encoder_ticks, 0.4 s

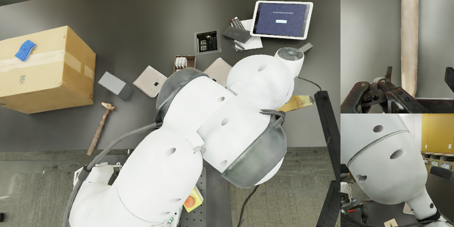R joints -44 54 -2 -95 -16 143 -47, 408 -472 77, -22 -6 -97, -26 97 0, 76. Camera 147 -203 954, 28 20 -94, 3 -98 -20
1549,2666,2023,961,1862,3678,1516,76

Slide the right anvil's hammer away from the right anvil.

1526,2744,2042,1030,1876,3702,1499,76
